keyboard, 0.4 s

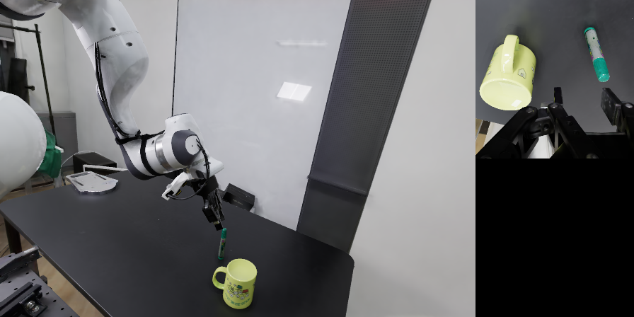R -3 407 635, 44 90 -3, 5 1 100, 45. Camera 573, 4 29 96, 99 -13 0

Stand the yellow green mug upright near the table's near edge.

> a12 f16 s41 k1 e4 l8
